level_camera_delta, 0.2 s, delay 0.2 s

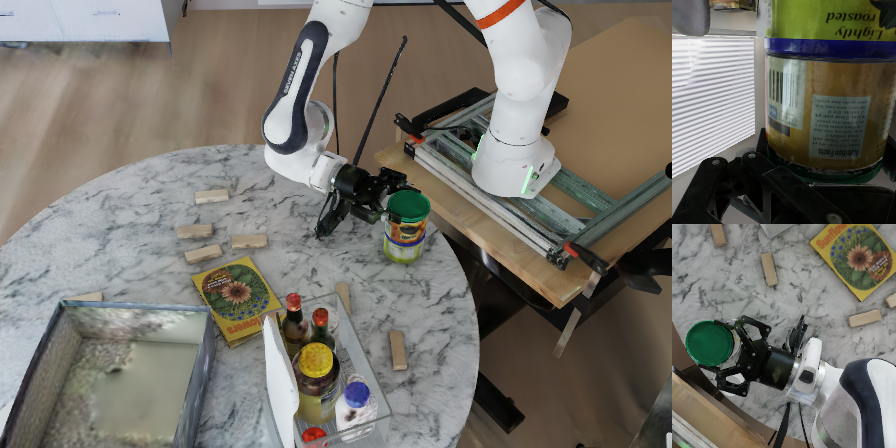R 152 887 876, 85 0 -52, 52 2 85, 82. Camera 1018, 0 73 68, 100 0 0

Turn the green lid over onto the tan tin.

R498500499502501498460
